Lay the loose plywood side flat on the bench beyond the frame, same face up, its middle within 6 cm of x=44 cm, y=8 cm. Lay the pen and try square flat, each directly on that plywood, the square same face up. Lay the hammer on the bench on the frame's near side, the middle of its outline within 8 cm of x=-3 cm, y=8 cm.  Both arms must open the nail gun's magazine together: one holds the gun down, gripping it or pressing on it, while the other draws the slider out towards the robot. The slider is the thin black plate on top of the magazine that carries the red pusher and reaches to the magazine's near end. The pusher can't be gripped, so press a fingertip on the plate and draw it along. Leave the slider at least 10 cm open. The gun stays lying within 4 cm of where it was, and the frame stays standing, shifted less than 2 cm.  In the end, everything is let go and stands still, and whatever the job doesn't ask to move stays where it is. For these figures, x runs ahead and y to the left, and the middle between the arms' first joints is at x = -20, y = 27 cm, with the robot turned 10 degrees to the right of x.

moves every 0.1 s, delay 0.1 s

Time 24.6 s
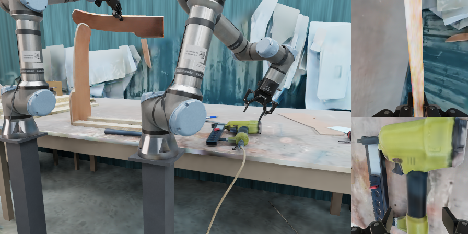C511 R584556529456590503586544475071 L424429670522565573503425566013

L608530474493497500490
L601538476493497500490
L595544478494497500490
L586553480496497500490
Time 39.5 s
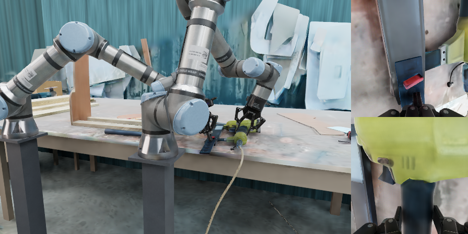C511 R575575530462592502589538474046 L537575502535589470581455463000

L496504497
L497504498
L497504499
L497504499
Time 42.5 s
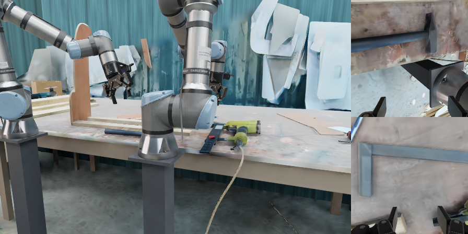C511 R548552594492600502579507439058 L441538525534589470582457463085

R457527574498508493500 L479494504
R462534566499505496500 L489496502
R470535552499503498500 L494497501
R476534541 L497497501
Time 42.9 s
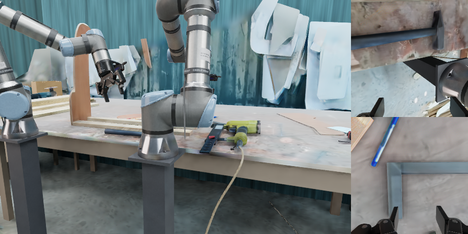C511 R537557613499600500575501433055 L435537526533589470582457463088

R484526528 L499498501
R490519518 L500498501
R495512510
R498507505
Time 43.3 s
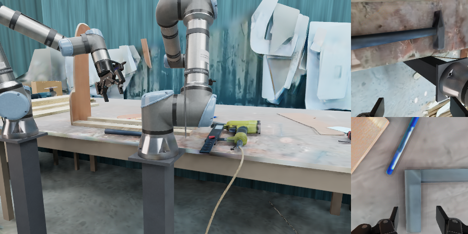C511 R532564621499600500574501433055 L434536527533589470582457463088

R499505502
R500503501
R500502500
hold
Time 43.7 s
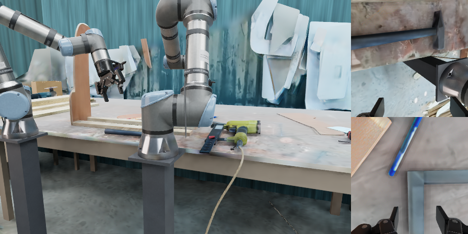C511 R532565622499600500574501433055 L434536527534589470582456463088

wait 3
R500503499
R500506499
R499514499
R499521498
R499526498
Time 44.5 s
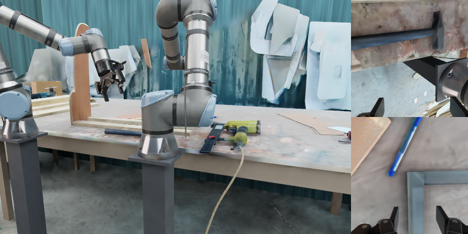C511 R532566622499600500574500432055 L434536527534589470582456463088

R499528498
R499529498
R499529499
R499527499
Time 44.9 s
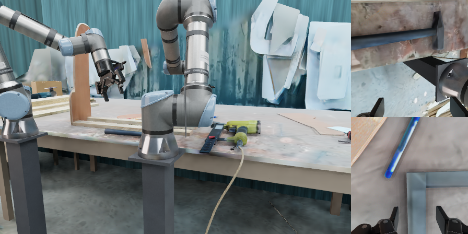C511 R532573621499600500574500433055 L434536527534589470582456463088

R500524499
R500518499
R500513499
R500508499
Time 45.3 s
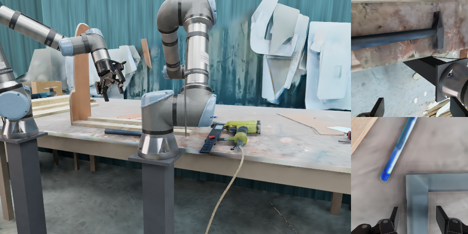C511 R532578621499600500574500433055 L434536527534589470582456463088

R500505499
R500503499500499500460
R500502499500499500460
R500501500500499500460
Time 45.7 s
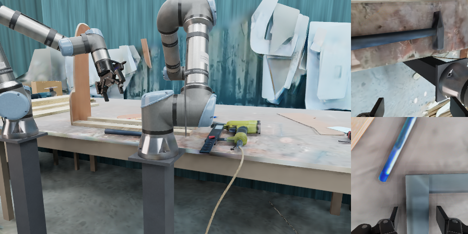C511 R532579621499600500574500433055 L434536527534589470582456463088

hold
R500500500500500500460
R500500500500500500468
R500500500500500500469
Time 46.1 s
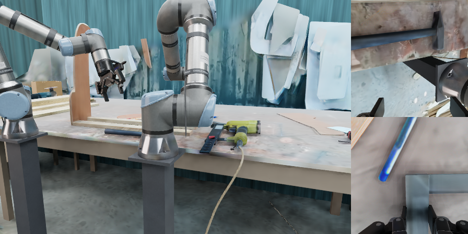C511 R532580621499600500574500433031 L434536527534589470582456463088

R500500500500500500469
R500500500500500500469
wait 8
R500494500
R500489500
R500475500
R500461502
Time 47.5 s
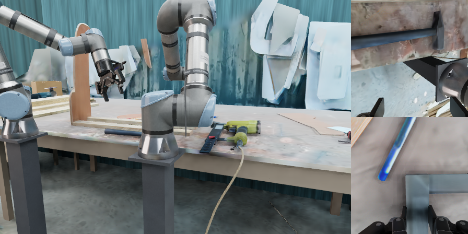C511 R532579621499600499574500433031 L434536527534589470582456463088

R500449506501504500490
R500443510501507500490
R500446517501518500490
R500451523500527500490
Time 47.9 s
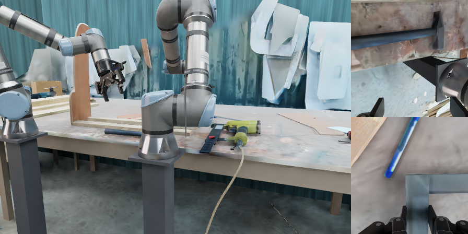C511 R532568622499600499572500430031 L434536527534589470582456463088

R500462531500540500490
R500471537500549500490
R500481542500557500490
R500489545500561500490
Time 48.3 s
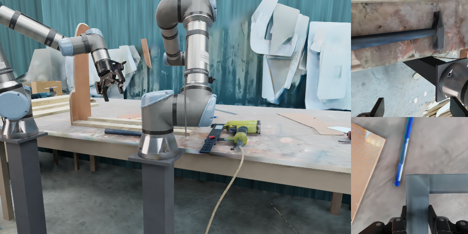C511 R532559630499600500544500410031 L434536527534589470582456463088

R500493548500564500490
R500496550500565499490
R500497551500565499490
R500498551500565499490
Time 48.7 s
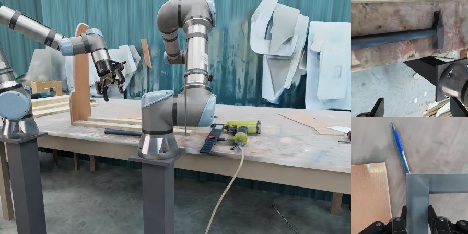C511 R532558641500600500492500400031 L434536527534589470582456463088

R500499551500565500490
R500499551500566500490
R501501551500566500490
R500502551500566500490
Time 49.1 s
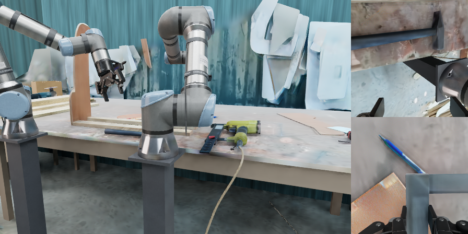C511 R532558652500600500446500416031 L434536527534589470582456463088

R500506549500563500490
R500510547501561500490
R500518539501552500490
R500526533501544500490
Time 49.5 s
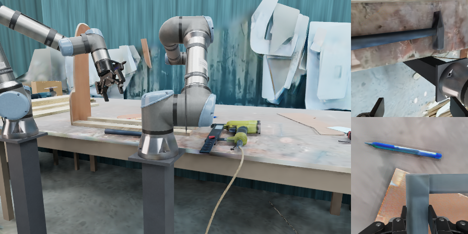C511 R533560665500600500408500460031 L434536527534589470582456463088

R500534524500531500490
R500540517500521500490
R499539511500512500490
R499537506500506500490
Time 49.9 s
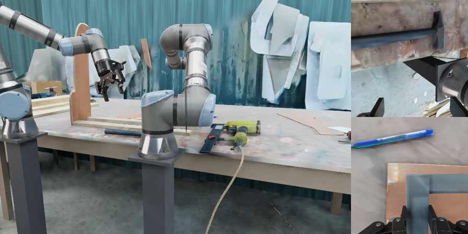C511 R533567670500600500401500483031 L434536527534589470582456463088

R499529504
R499523501
R500516501
R500510500
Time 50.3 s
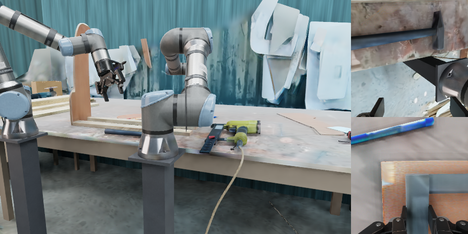C511 R533574671500600500401500487031 L434536527534589470582456463088

R500506500
R500503500
hold
hold
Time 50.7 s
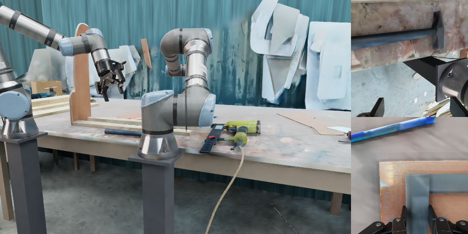C511 R533576671500600500401500487031 L434536527534589470582456463088

hold
hold
R500500500500500500518
R500499500500500500518
R500499500500500500518
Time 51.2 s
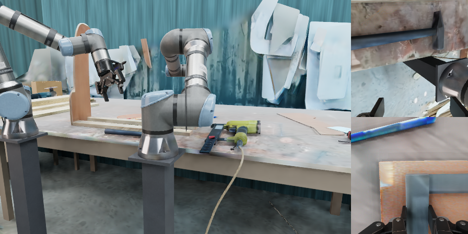C511 R533576671500600500401500487031 L434536527534589470582456463088

R500499500500500500518
R500494500500500500518
R500490500
R500477499500501500500
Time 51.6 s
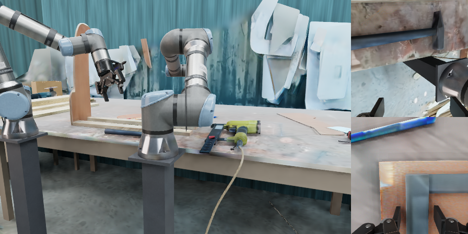C511 R533576671500600500401500487049 L434536527534589470582456463088

R501465499
R503456495501509500500
R505452491501515500500
R510457484501528500500
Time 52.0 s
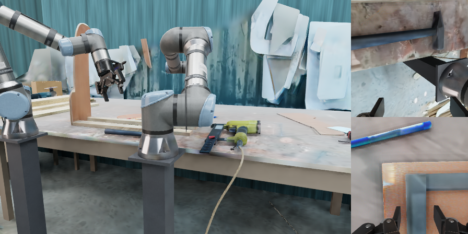C511 R533570670500600499401500489049 L434536527534589470582456463088

R513463479501539500500
R516473472500550500494
R519480467500558500493
R521486463500562500491
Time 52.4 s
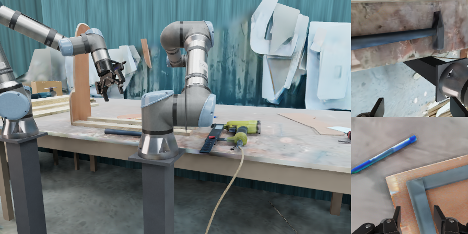C511 R535562666500600500402500518049 L434536527534589470582456463088

R522490461500565500490
R523494460500565500491
R523498459500564500494
R522505461500557500494
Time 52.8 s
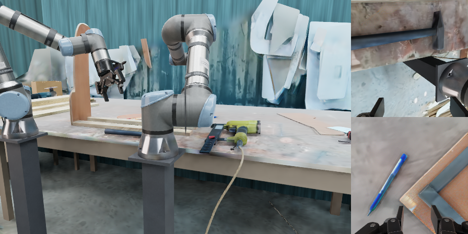C511 R540559657500600499425500566041 L434536527534589470582456463088

R520510463501550500500
R517515470501536500500
R514517475501525500500
R510514483500515500500
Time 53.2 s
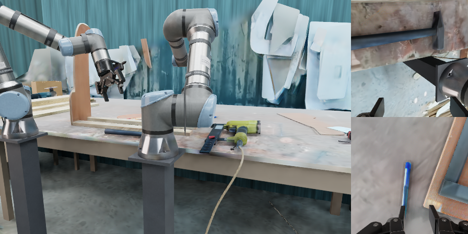C511 R546563647500600500461500592036 L434536527534589470582456463088

R507510488500508500500
R504506493500504500500
R502502496
R502500498
